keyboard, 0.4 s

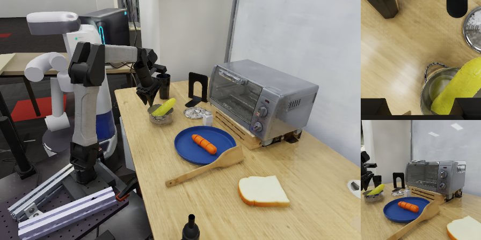R -152 483 946, 21 93 32, 83 1 -56, 31. Camera 562, 0 52 86, 100 0 0

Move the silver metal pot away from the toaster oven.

> d6 f24 w10
